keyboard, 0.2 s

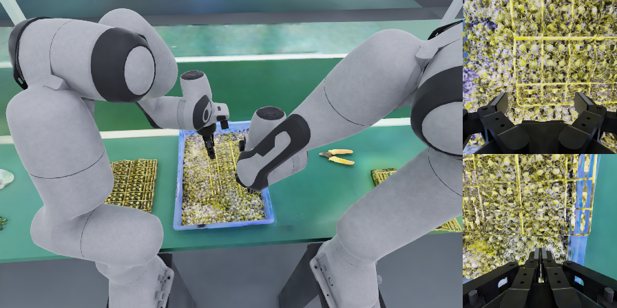R 67 769 478, -8 100 -5, 98 9 15, 1. L -76 784 667, 11 99 -2, 16 -4 -99, 85. Camera 858, 0 77 63, 100 0 0

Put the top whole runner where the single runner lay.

R> d2 f12 w3 k1 x1 L> f19 s2 k1
